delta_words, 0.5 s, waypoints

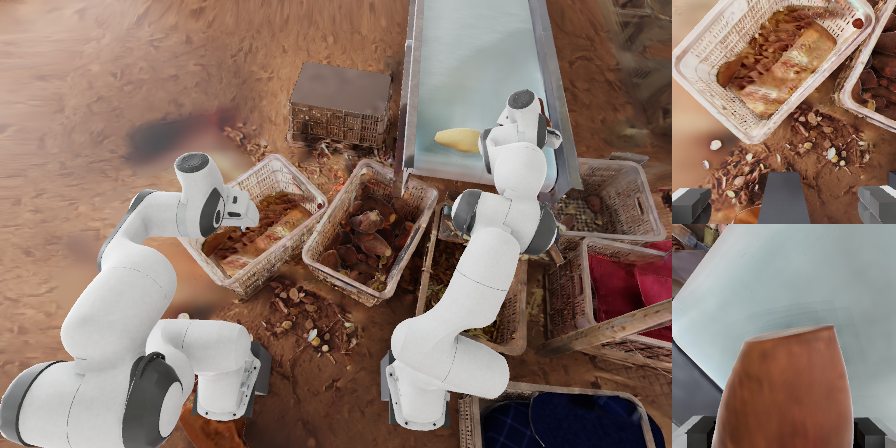R 680 980 844, 54 82 19, -67 28 68, 67. L -300 902 461, -1 100 -3, 100 1 -4, 78. Camera 1535, 1 89 46, 100 -1 0

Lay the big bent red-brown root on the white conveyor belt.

R right 5 down 9 away 11 tipaway 2 ccw 2 tipright 2 close 41
